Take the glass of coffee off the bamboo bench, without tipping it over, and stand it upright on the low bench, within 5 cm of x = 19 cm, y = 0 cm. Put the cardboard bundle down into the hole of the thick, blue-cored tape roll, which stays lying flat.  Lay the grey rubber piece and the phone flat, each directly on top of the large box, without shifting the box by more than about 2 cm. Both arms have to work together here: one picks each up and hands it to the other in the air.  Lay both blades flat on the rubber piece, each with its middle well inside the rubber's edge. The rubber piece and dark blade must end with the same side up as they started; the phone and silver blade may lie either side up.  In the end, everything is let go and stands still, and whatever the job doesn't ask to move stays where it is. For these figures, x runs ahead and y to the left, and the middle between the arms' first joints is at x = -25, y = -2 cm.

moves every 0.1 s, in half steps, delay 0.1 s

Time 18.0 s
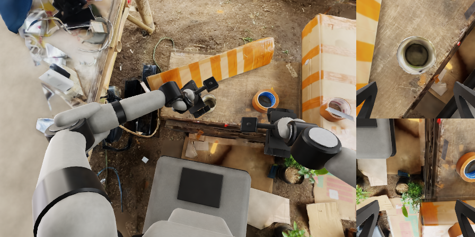C575 R558660274500600502518498598089e602572212 L504690317540589522547501412089e426604266

L422402518511472496500
L424402516511472496500
L424402518513472495500
L426402518513472495500
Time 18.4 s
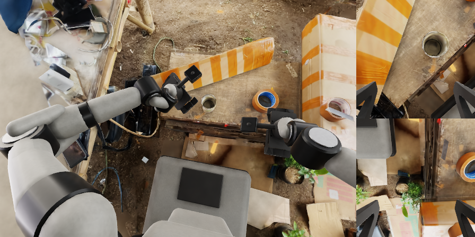C575 R558660274500600502518498598089e602572212 L490671318538586535562504422089e413592259

L422404518513470495500
L418404521515470495500
L411412527515468495500
L408416531515466495500
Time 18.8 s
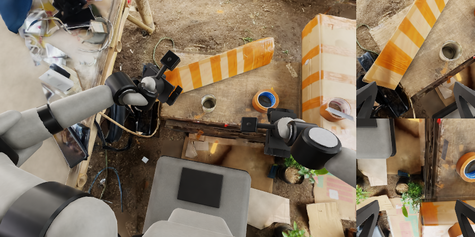C575 R558660274500600502518498598089e602572212 L477653321534580549576506436089e405577250

L414426542518468497500
L425434546518474497500
L434452537513476495500
L455478519506484497500
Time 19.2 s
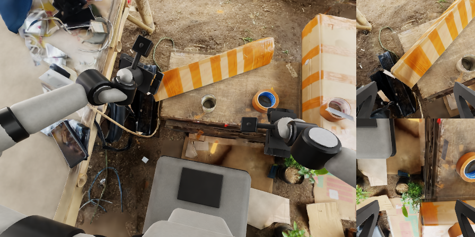C575 R558660274500600502518498598089e602572212 L462641327527574562587509452089e405561243

L451484521506482499500
L444482529509478496500
L432476539511476496500
L462480527509486496500
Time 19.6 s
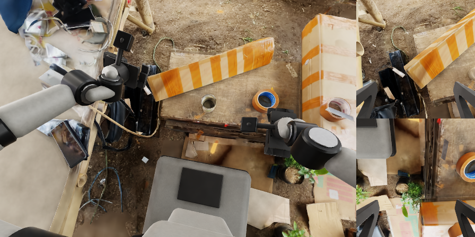C575 R558660274500600502518498598089e602572212 L451638331520571567593508464089e405558240

L458492526508486497500
L441498533508480497500
L426500542509474494500
L452502525506484497500
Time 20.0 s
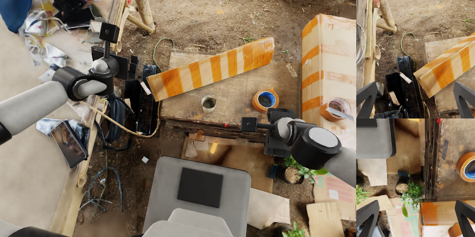C575 R558660274500600502518498598089e602572212 L442636338514566573596508475089e405558239

L456506526506484497500
L447506534509482494500
L433508543509478494500
L458510524506486497500
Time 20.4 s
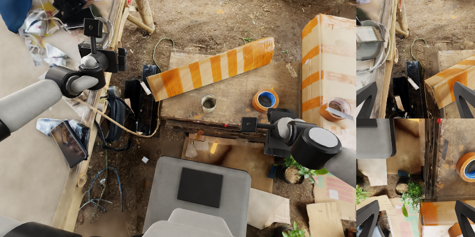C575 R558660274500600502518498598089e602572212 L430637344506562578599506487089e405560241

L466510527506486497500
L458512534507482495500
L439512546509478494500
L458512526506486497500
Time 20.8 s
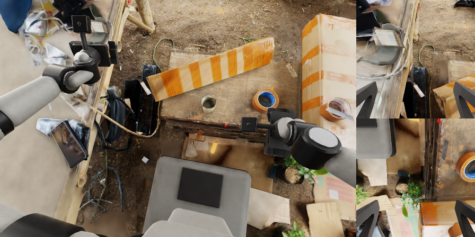C575 R558660274500600502518498598089e602572212 L421638351499558581600504498089e405563244

L471520530504490497500e517512527
L471522542503488495500e523518538
L469518551506488497500
L483512542505492495500
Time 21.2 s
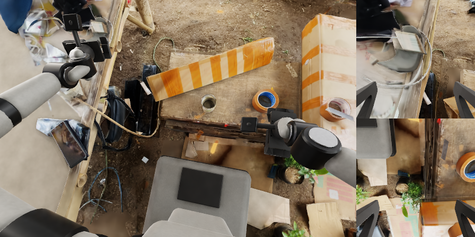C575 R558660274500600502518498598089e602572212 L412641357492556582600503508089e408566249

L494520532
L495524525
L498520525
L504516520500500500500
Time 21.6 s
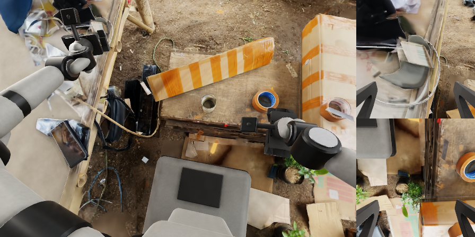C575 R558660274500600502518498598089e602572212 L409643364490554583599501511089e410570254

L503516514
L502512512e519502517
L500510510500500500500e519498515
L504504511
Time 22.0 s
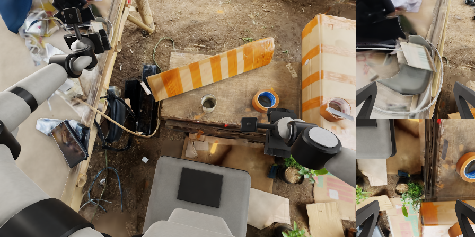C575 R558660274500600502518498598089e602572212 L408647366490555583599502511089e412572257

L507498517
L503502514
L502502510
L503506504
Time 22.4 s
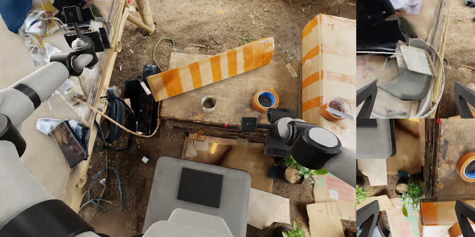C575 R558660274500600502518498598089e602572212 L408646369490554583599501511089e414573258

L504506501
hold
hold
hold
L503510518502498498485
